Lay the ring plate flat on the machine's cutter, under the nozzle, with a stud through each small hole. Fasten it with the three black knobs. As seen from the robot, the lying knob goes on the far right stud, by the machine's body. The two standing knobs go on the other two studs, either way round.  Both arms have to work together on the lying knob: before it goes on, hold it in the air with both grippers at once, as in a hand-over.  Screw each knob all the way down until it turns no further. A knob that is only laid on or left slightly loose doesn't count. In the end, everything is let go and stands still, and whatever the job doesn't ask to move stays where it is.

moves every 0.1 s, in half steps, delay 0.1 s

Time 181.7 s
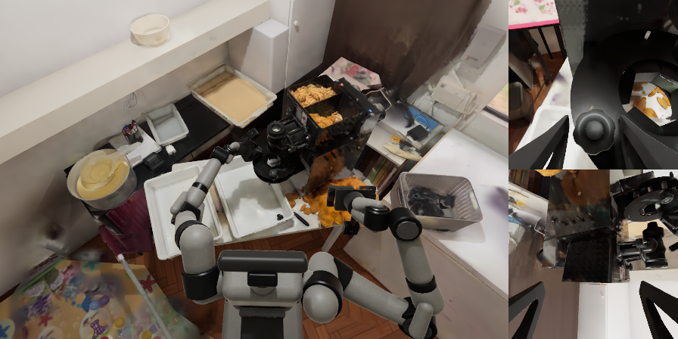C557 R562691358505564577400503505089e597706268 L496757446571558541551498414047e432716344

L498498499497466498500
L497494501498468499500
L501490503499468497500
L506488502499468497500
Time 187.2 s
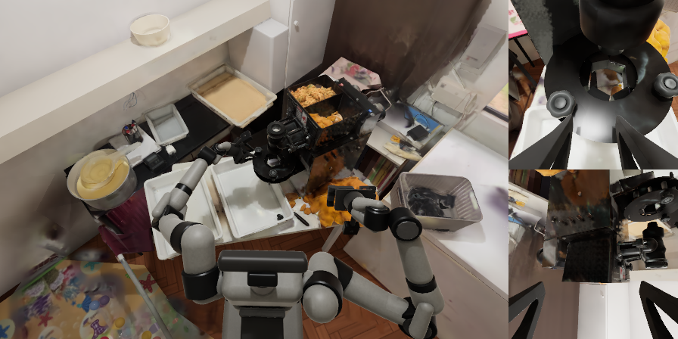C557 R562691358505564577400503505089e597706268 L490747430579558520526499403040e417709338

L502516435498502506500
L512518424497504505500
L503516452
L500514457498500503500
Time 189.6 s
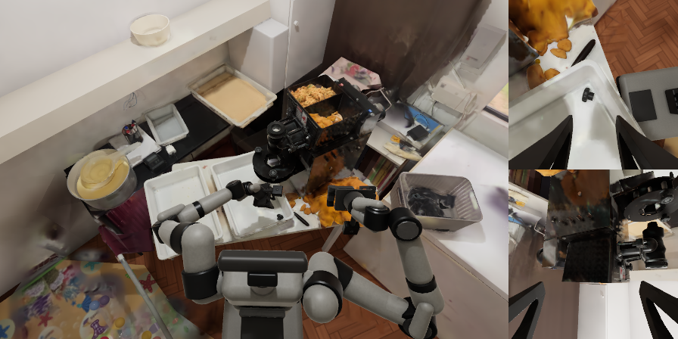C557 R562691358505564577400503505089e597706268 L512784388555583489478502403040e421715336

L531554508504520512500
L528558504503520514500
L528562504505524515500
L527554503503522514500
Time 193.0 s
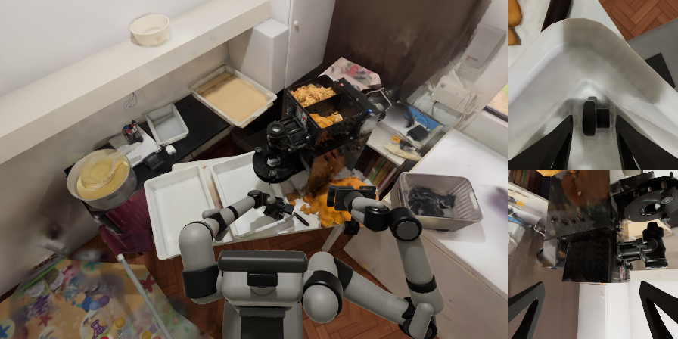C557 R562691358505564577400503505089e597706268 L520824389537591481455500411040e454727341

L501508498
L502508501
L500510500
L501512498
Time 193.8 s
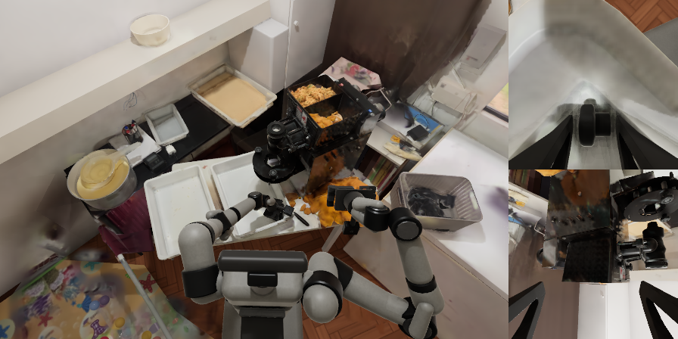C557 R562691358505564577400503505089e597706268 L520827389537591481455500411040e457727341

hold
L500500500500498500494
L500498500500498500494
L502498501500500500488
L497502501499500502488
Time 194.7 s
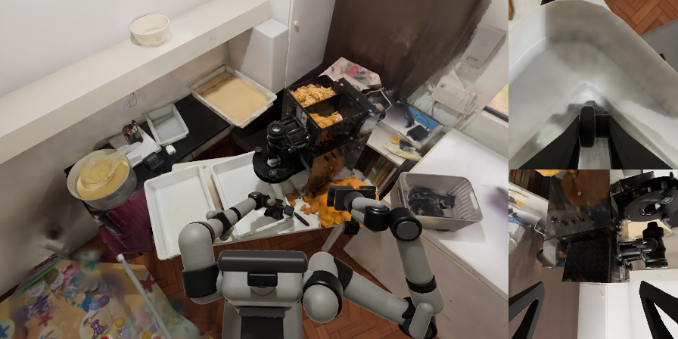C557 R562691358505564577400503505089e597706268 L521827389537591482455500410024e457727341

L499500502500500500494
L500500500500500500504
hold
hold
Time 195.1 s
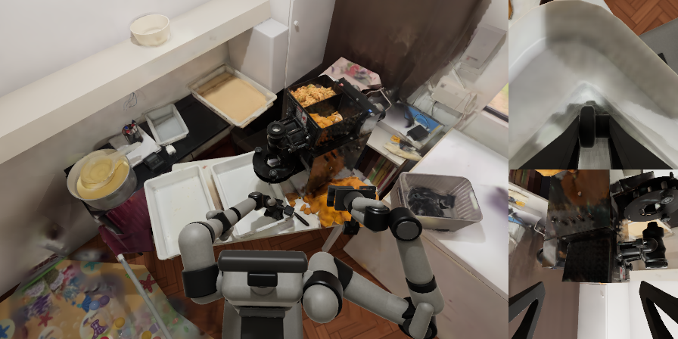C557 R562691358505564577400503505089e597706268 L520827389537591482456500410024e456727341

L489490502
L475482505
L447488515502502501500
L424496522501504503500
L419500518
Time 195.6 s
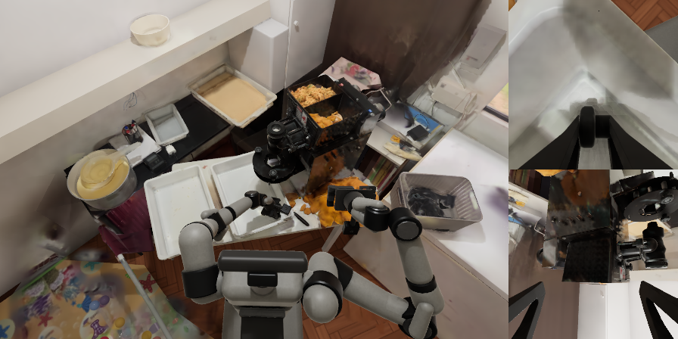C557 R562691358505564577400503505089e597706268 L513825391537591481453501412024e451726341

L419500521499504502500
L422500520
L423500519501506503500
L444506513
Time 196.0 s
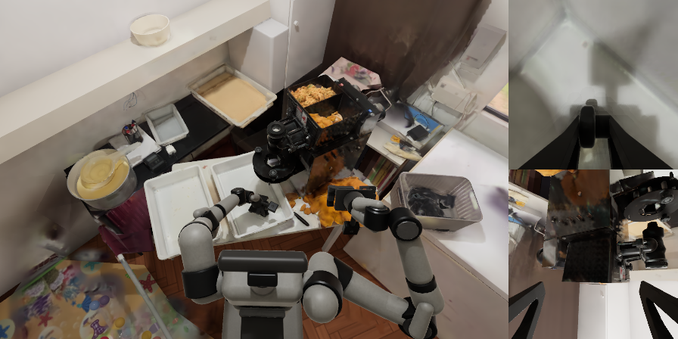C557 R562691358505564577400503505089e597706268 L498825394537591480451500413024e446724342

L463510509
L486510503
L504508501
L509504497499500497521
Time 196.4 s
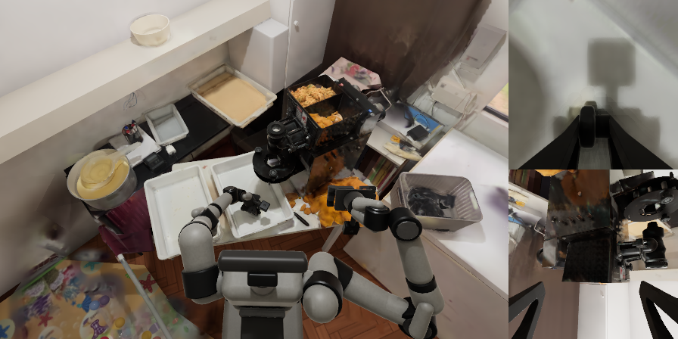C557 R562691358505564577400503505089e597706268 L492827397535592481451500413024e446724343

L507506493498500499521
L503504495498500499514
L501504496
L502502497
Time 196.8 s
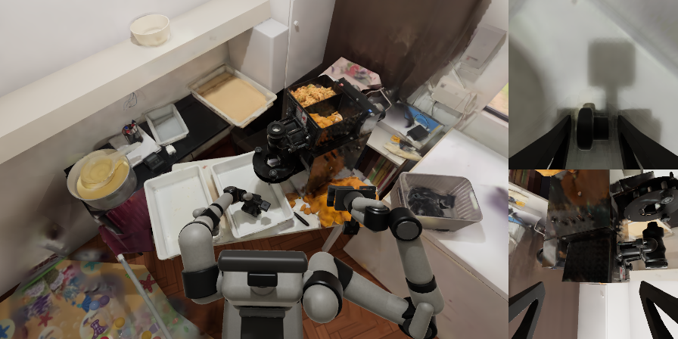C557 R562691358505564577400503505089e597706268 L493827396536591480451500413043e448724343

L502502497
L502502497
L501488498
L501476498
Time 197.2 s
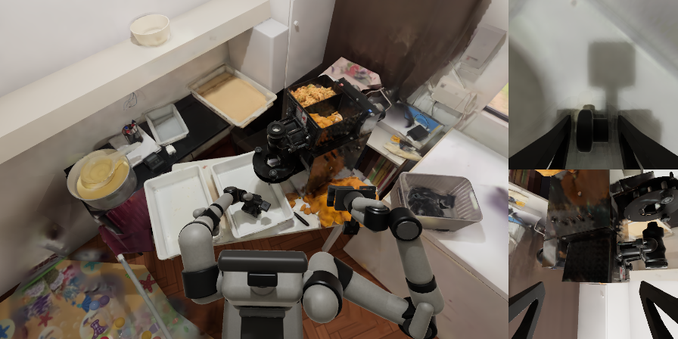C557 R562691358505564577400503505089e597706268 L494827395537591479450500413043e446724343

L496468507
L486462517
L487468513502496504494
L491478506501492503494
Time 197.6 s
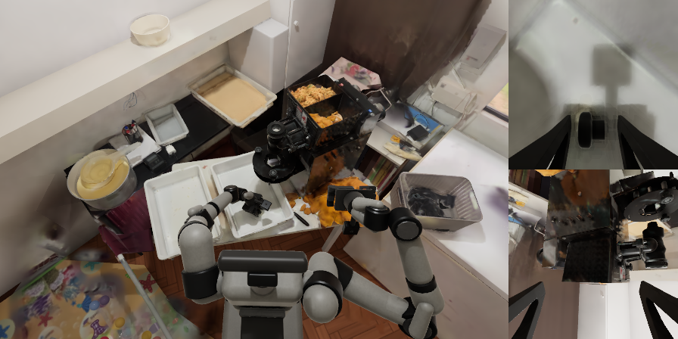C557 R562691358505564577400503505089e597706268 L494821395537591480451500413041e441722342

L491482503501490503495
L489480505502490501500
L491484506502478501500
L493488507502466504500
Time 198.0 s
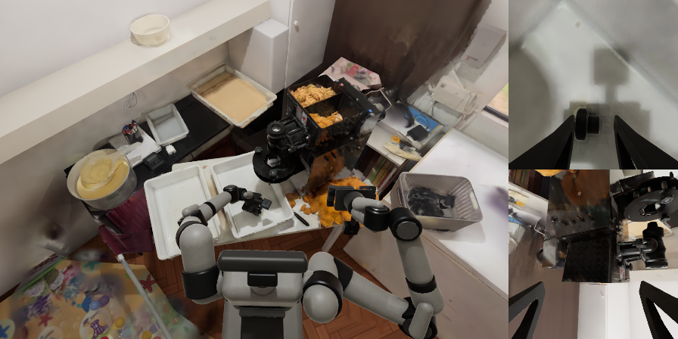C557 R562691358505564577400503505089e597706268 L494818395538591483460499408037e435721341

L492494502501462506500
L491494499501462503500
L492496497501462503500
L492502490498462503500
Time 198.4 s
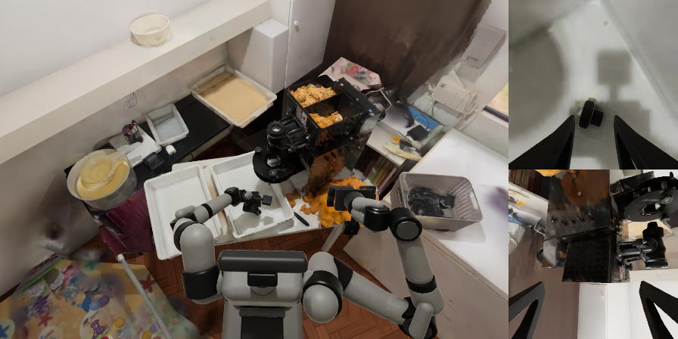C557 R562691358505564577400503505089e597706268 L493816396539592495487500401037e430720338

L495502489498464503500
L496498492498464503500
L494498494499462502500
L496498492499462502500
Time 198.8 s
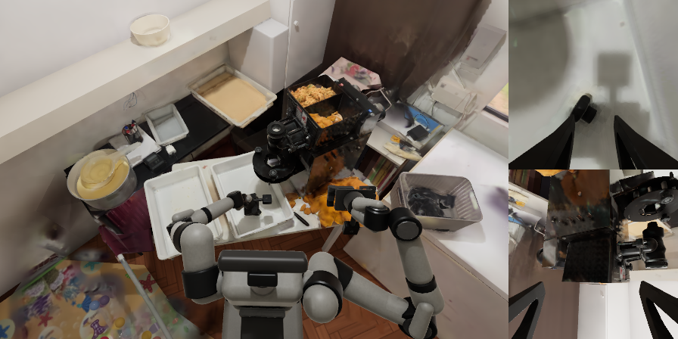C557 R562691358505564577400503505089e597706268 L493816394537593503513498401037e428723335

L493500493499462504500
L494498494499462504500
L497498493499462502500
L498498492499462502500
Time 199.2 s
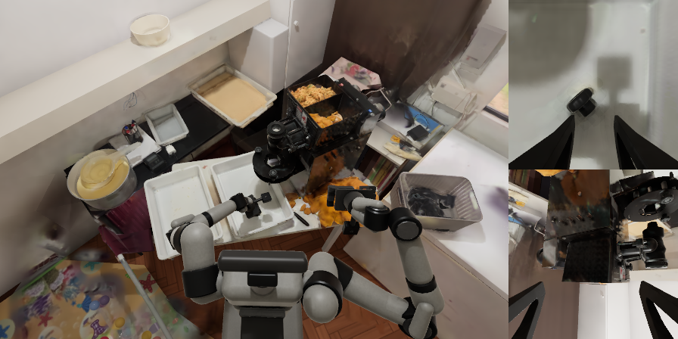C557 R562691358505564577400503505089e597706268 L491816393533594513540499408037e427728331

L498500489499462502500
L502500487497464501500
L505498489497464501500
L504498491499464502500
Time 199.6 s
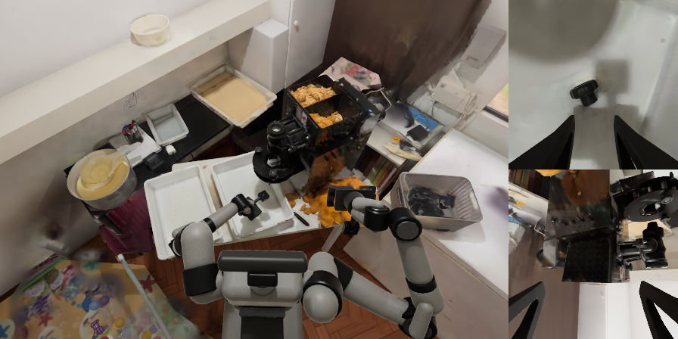C557 R562691358505564577400503505089e597706268 L489816392526594521563500423037e430735325

L507498490499464502500
L506500487497462501500e548558453
L509504494496470499500e550548461
L512508496498480499500
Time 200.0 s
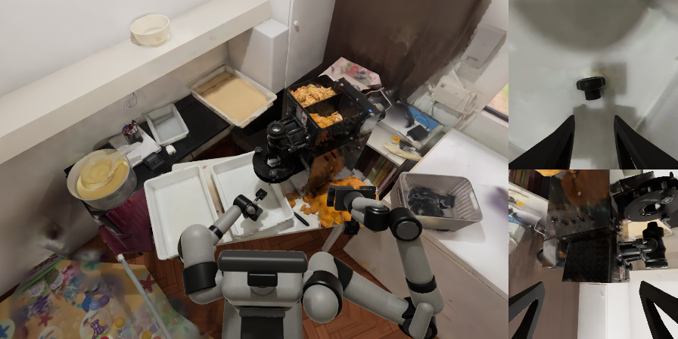C557 R562691358505564577400503505089e597706268 L489815392519595526581500441037e437744319

L509508501497482501500
L504508505499482502500
L502506504499488502500
L503504499e518510490
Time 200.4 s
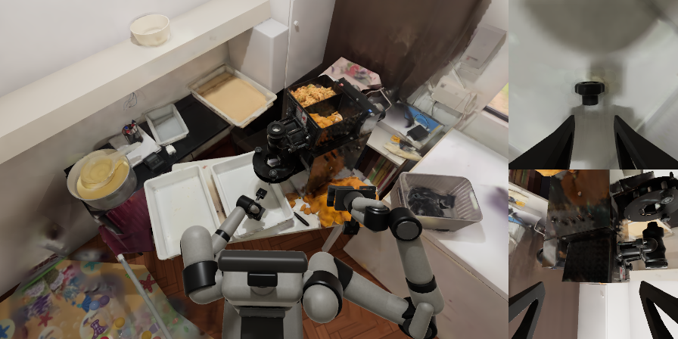C557 R562691358505564577400503505089e597706268 L491817392516595527586499450037e443748316

L496502499e510506492
hold
L504496501
L503496499
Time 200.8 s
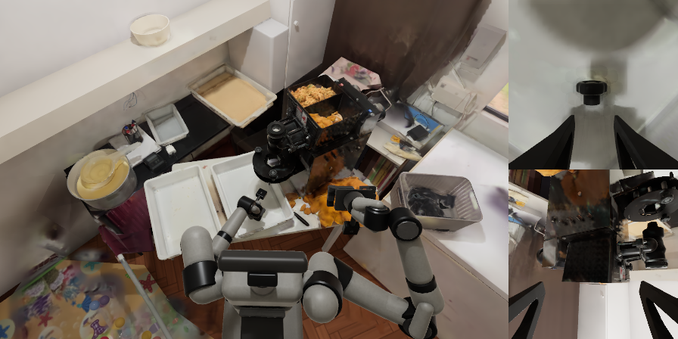C557 R562691358505564577400503505089e597706268 L490817392514595527587501451037e445749315

hold
hold
hold
hold
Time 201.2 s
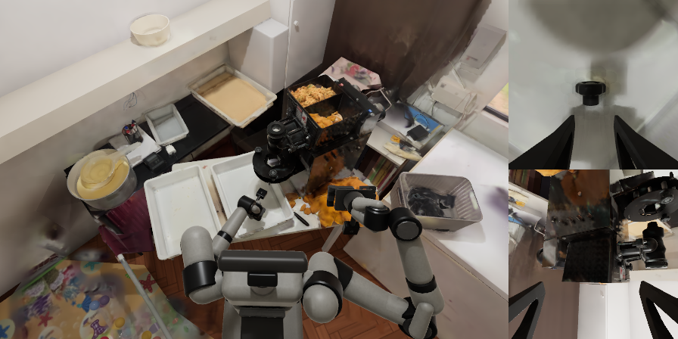C557 R562691358505564577400503505089e597706268 L490817392515595527587501451037e445749315

L500516507
L501528513
L500530514
L501516517
L503510517e516504501
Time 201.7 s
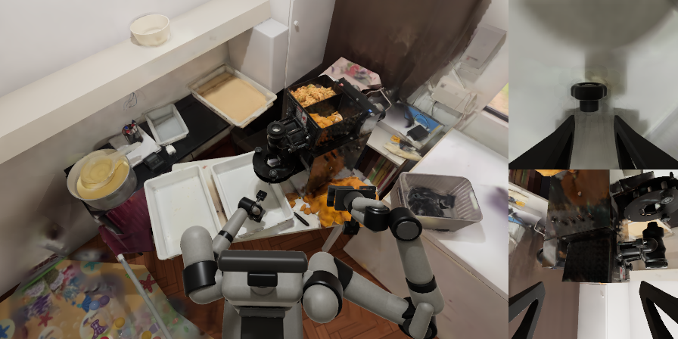C557 R562691358505564577400503505089e597706268 L491823393515596525587499451037e447749316

L502512511e518506498
L505510503
L505514496
L503514499
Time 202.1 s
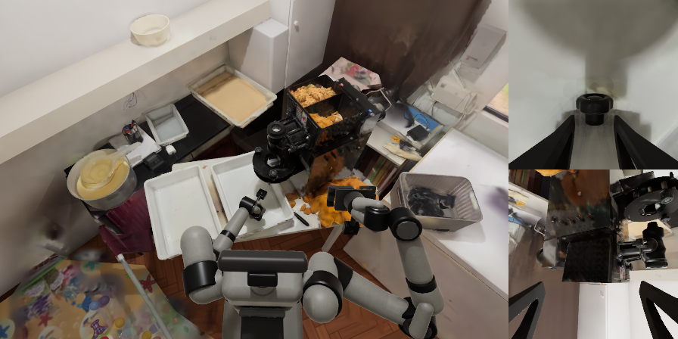C557 R562691358505564577400503505089e597706268 L491824395515595526587500451037e449749317

L503512502
L502512504
L501508506
L501504503
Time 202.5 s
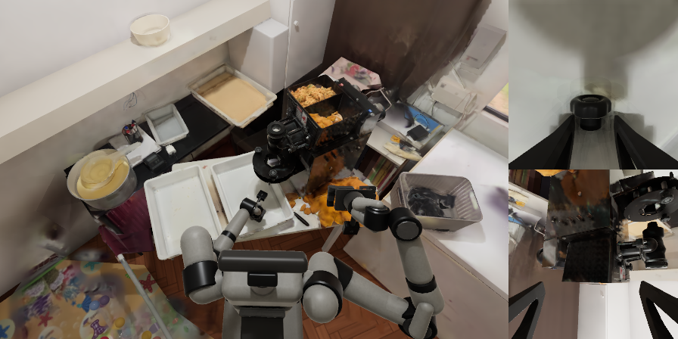C557 R562691358505564577400503505089e597706268 L491827394515596525587499451037e450749317

L501498506
L501498506
L501498506
L501498506
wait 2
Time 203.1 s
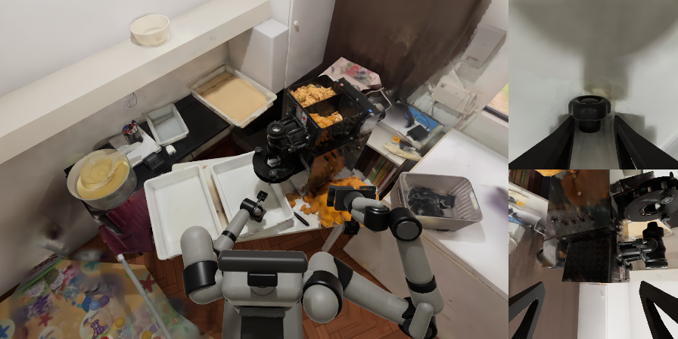C557 R562691358505564577400503505089e597706268 L491827395515595526587500451037e450749317

hold
L497498505
L493498507
L494500506
L496500502
L497502501500498500492
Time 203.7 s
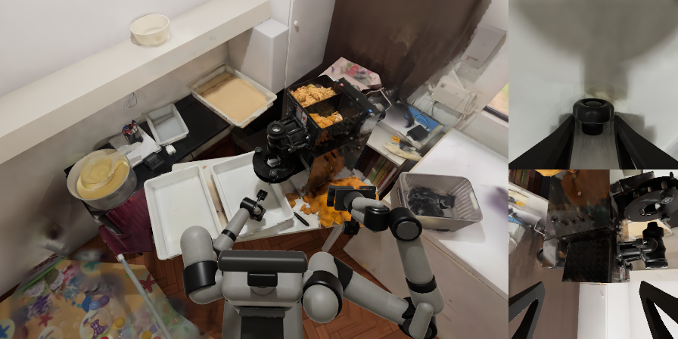C557 R562691358505564577400503505089e597706268 L491827396515595526587500451037e450748318

L497502501500498500492
L497502498500498500485
L498504496498500499485
L499502497500500500485
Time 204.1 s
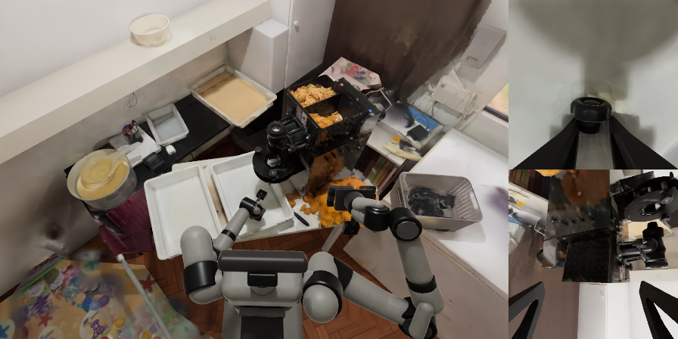C557 R562691358505564577400503505089e597706268 L491827396515595527587500451027e450748318

L500500500500500500492
L500500500500500500492
L498500499500500500492
hold
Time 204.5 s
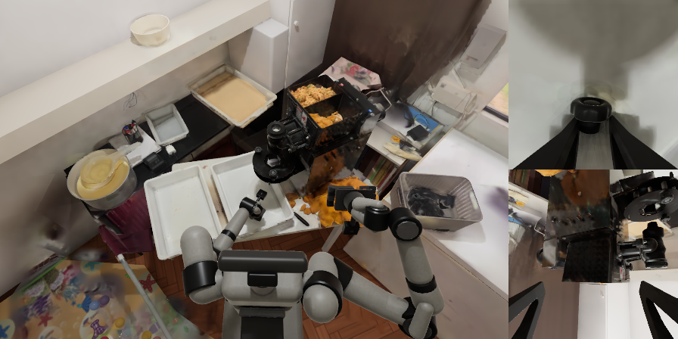C557 R562691358505564577400503505089e597706268 L491827396515595527587500451027e450748318

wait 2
L501500498500500500514
L501500498500500500509
L501500498500500500506
hold
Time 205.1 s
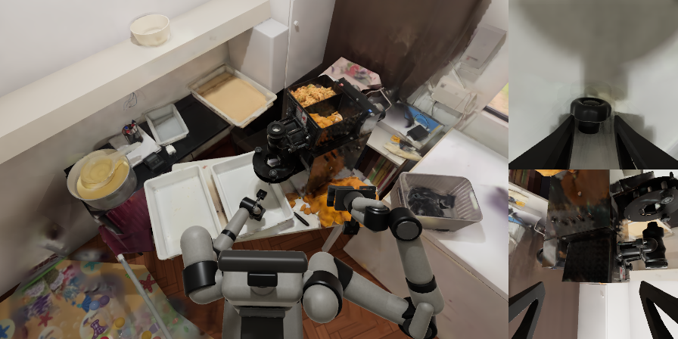C557 R562691358505564577400503505089e597706268 L491826396515595527587500451037e449748318

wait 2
L497500498500504500500
L493500496500510500500
L491502496500508500500
L494496506
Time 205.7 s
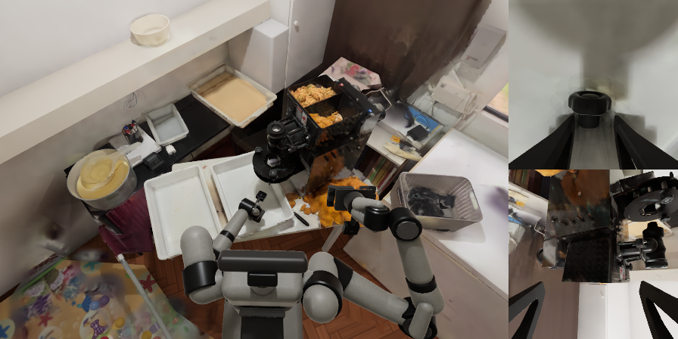C557 R562691358505564577400503505089e597706268 L489828394516596525585499448037e448748317

L500492512
L502492511
L502494508
L502494508
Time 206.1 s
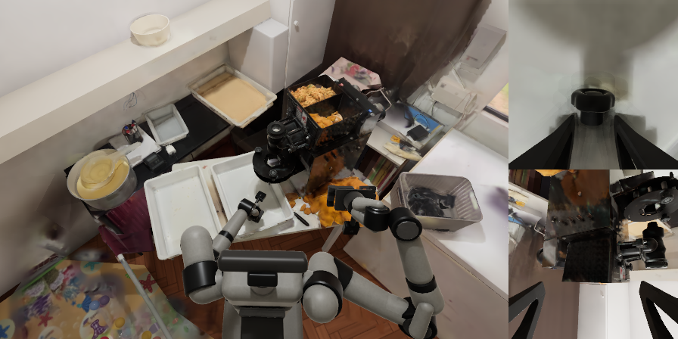C557 R562691358505564577400503505089e597706268 L489828394516595526585500448037e447748317

L501496506
hold
hold
hold
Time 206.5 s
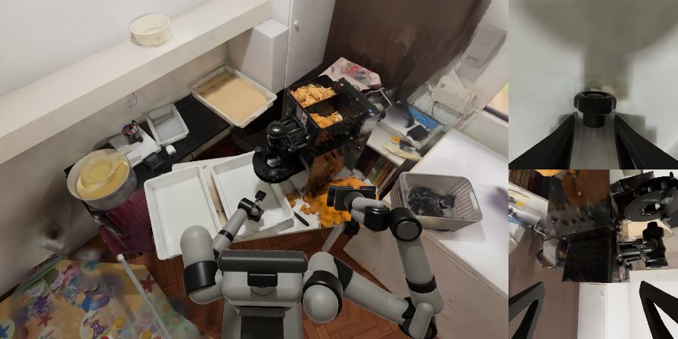C557 R562691358505564577400503505089e597706268 L489827395516595526585500448037e447748318

L502500504500502500500
L504500505500506500500
L502500504
hold
L494504498
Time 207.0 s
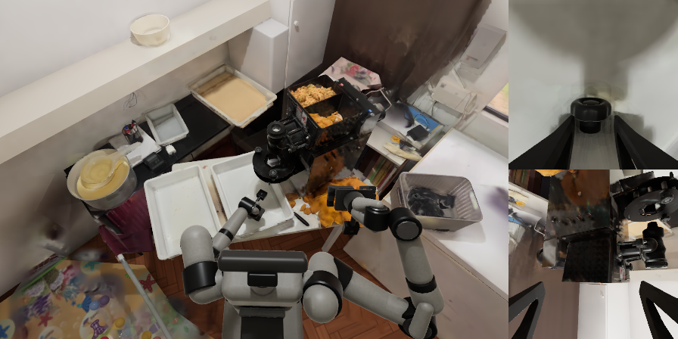C557 R562691358505564577400503505089e597706268 L491826396518595526584499446037e447747319

L495504497
L495504497
L497502498
hold
hold
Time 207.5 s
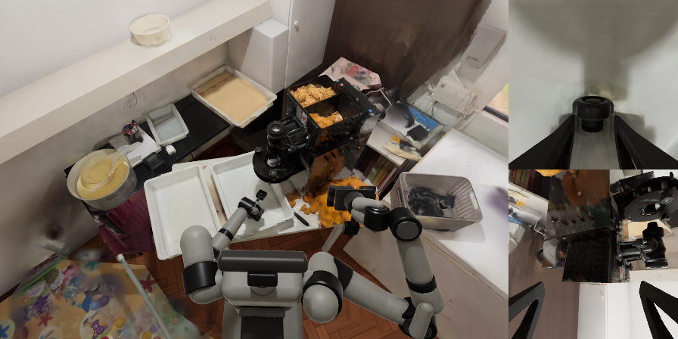C557 R562691358505564577400503505089e597706268 L490827396517595526584499446037e447747319

hold
L498500499499500502492
L498500499499500502492
L500500500500500500485
L502498501500500500485
L501498503500500500486
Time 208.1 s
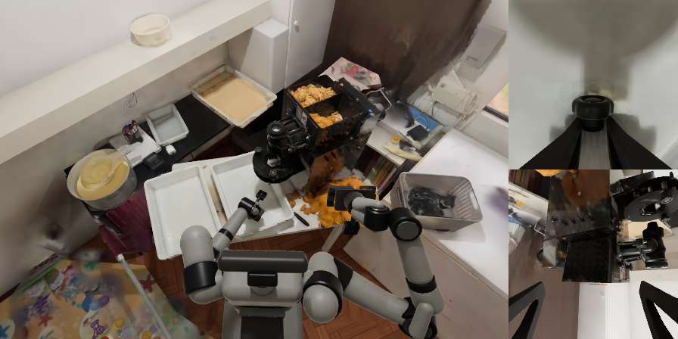C557 R562691358505564577400503505089e597706268 L490827396517595526584500445019e447747319

L502498501500500500488
L499500502500500500489
L500500500500500500492
hold
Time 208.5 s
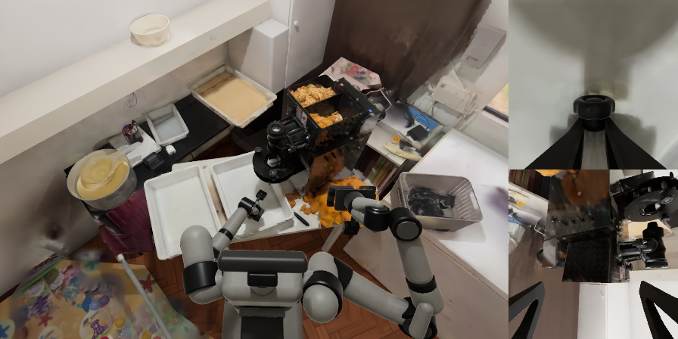C557 R562691358505564577400503505089e597706268 L490827396517595526584500445018e446747319

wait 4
Re500500500
R499500504e502500504
R498500511499498502500e503498509
R495500516499496504500e506498513
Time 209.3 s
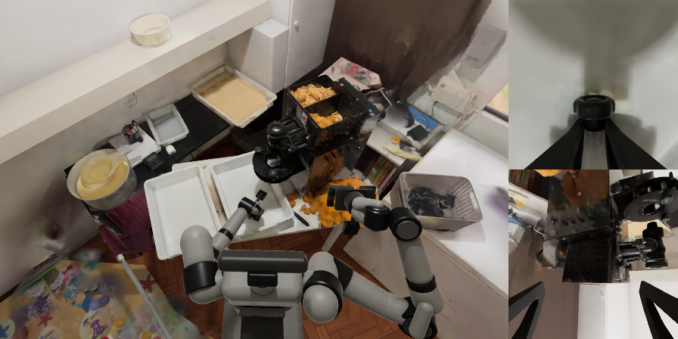C557 R562692359504564576400502504089e597706269 L490827396517595526584500445018e446747319

R494498520501496506500e506496516
R491498525500496507500e508494520
R489500528498494506500e510492525
R484498532498492506500e510490528
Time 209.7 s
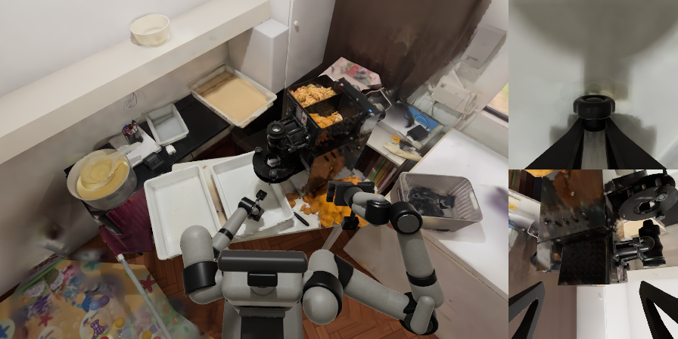C557 R561692363499565576400497501089e599705272 L490827396517595526584500445018e446747319

R482496534500492507500e511488531
R480496537499492509500e511486531
R478496541499492509500e511482534
R475494541499490509500e512480537
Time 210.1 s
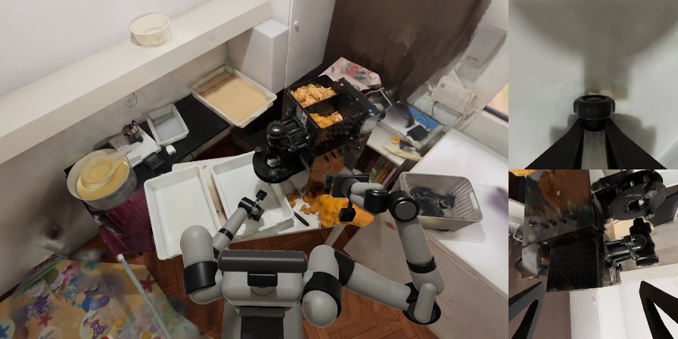C557 R558693371490567574401489496089e601703278 L490827396517595526584500445018e446747319

R474492540499490509500e511478538
R471490541500490507500e511474538
R468490541500490507500e511468538
R466492540498488506500e509466537
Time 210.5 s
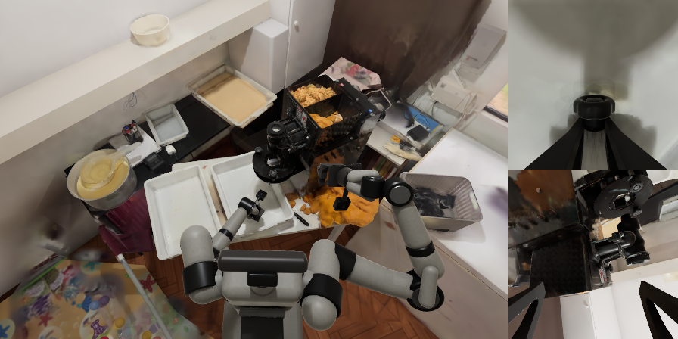C557 R553693379480567571402482490089e603698286 L490827396517595526584500445018e446747319

R466492540498488506500e508462539
R466490537499488504500e506460535
R464490534499490504500e504456534
R463490531498490503500e504454531
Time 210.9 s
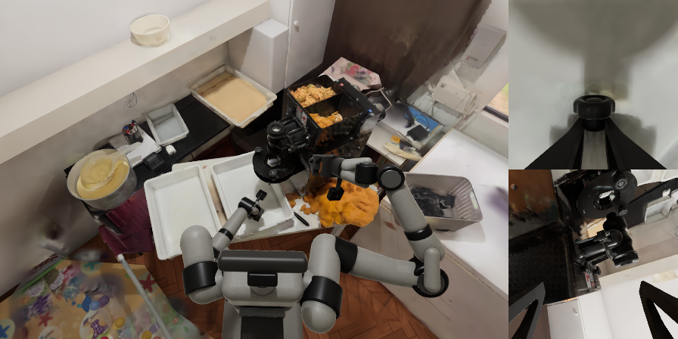C557 R546693387471568567404476483089e604691293 L490827396517595526584500445018e446747319

R462492528499488502500e501452527
R466488526502488501500e499448523
R467488521501490503500e498448518
R470494516499492502500e496448514
